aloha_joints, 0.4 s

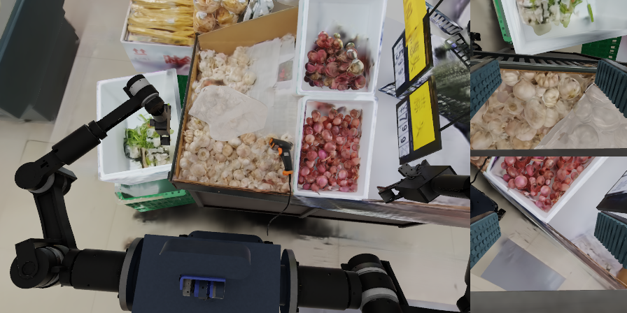R joints 51 -3 -110 101 123 -20, 300 -498 453, 29 -1 -96, 61 -77 20, 84. L joints -2 63 -73 102 -88 39, 527 250 177, 21 11 -97, 97 7 22, 84. Camera 54 -45 1295, 32 1 -95, 7 -100 1
[-0.040, 1.096, -1.270, 1.774, -1.531, 0.686, 1.00, 0.890, -0.053, -1.921, 1.755, 2.141, -0.345, 1.00]

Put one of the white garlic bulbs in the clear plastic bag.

[0.119, 1.301, -1.152, 1.837, -1.427, 0.474, 1.00, 0.890, -0.053, -1.921, 1.755, 2.141, -0.345, 1.00]
